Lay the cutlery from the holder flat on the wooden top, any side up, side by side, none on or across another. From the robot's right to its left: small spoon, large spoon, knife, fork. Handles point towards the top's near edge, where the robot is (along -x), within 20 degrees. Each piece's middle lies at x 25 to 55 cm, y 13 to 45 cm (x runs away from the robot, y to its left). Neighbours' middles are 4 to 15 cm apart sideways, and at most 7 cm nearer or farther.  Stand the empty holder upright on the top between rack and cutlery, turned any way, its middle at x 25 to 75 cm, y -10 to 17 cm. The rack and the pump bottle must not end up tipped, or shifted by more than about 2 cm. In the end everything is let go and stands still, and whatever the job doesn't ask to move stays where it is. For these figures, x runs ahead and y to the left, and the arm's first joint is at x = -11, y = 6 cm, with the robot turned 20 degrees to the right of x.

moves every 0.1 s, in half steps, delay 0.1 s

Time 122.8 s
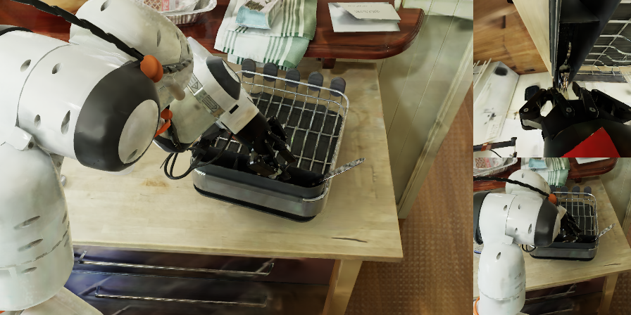C551 R530721418563574477531503595047e455596347

hold
hold
R501498496
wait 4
R499498498500500500460
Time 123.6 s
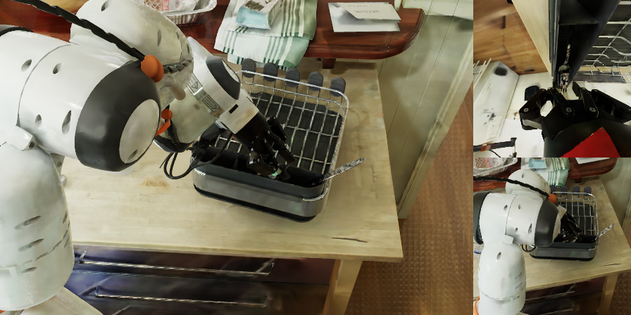C551 R530721418563574477531503595047e455596347

R499498498500500500460
R499498498500500500460
R499498498500500500467
R499498498500500500477
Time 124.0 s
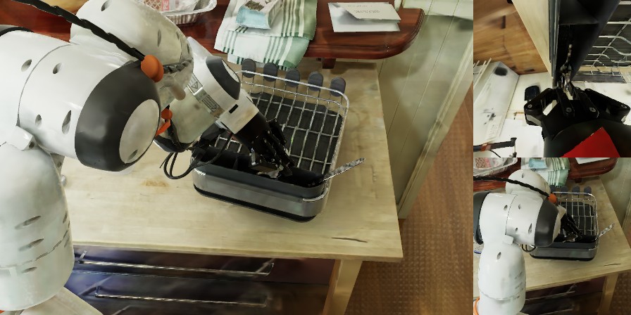C551 R530721418563574477531503595023e455596347

R499498498500500500478
R499498498500500500478
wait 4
R507480496
R516460491
R530426488
R539400483
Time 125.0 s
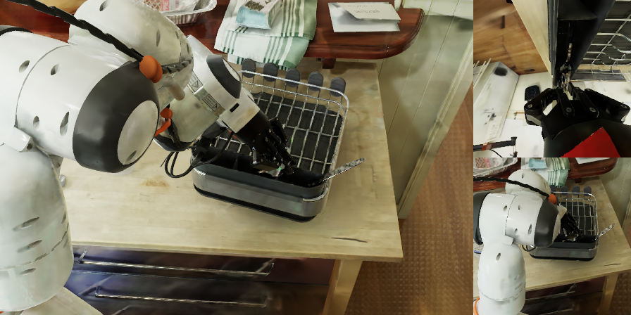C551 R532718418564574478531501595023e454595345

R540370481
R536352480495500504490
R524340483495500504490
R515338488495500505490
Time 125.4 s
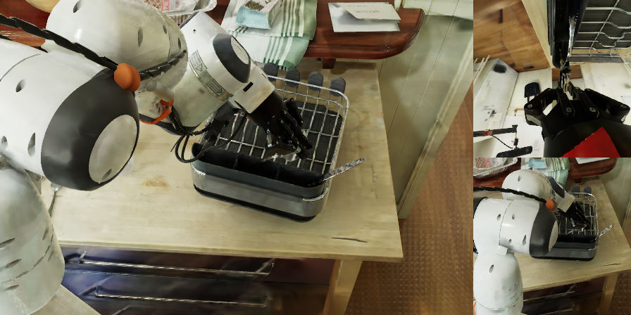C551 R538701416565573478531500595023e451592338

R504388491495500505490
R498438494496498507490
R495484495494500508490
R493508498494500508490
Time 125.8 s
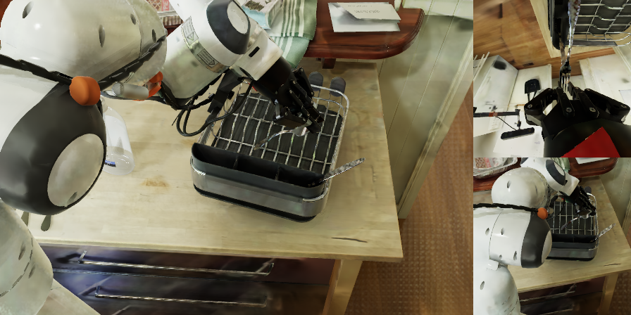C551 R540683415566572479531499595023e445589331

R493512498494500508490
R494512500494500508490
R496510501496500507490
R499504502
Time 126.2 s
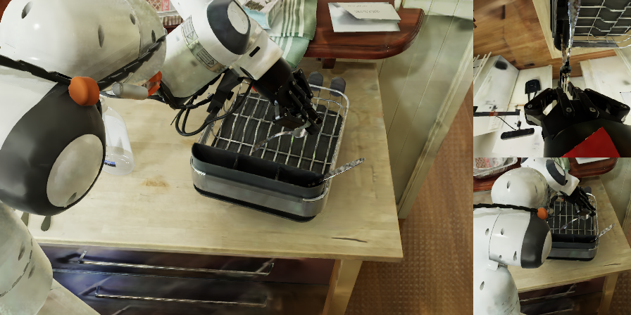C551 R539684414564573478531502595023e445589331

R502500506
R504496505
R504496505
hold
